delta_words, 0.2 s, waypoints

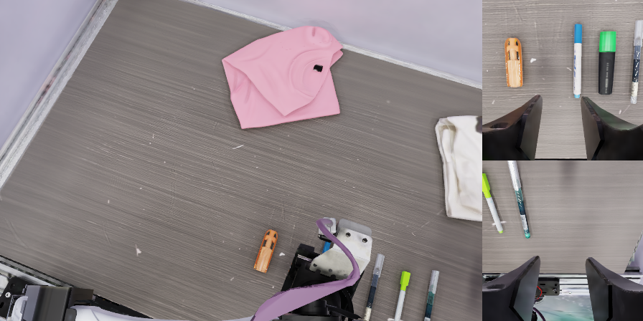R 410 594 -39, 6 99 16, 94 0 -34, 50. L 110 610 25, 23 77 60, 94 -1 -34, 41. Camera 740, 0 94 34, 100 1 0

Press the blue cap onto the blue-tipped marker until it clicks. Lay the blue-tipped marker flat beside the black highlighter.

R open 1 L right 1 down 3 away 1 tipleft 1
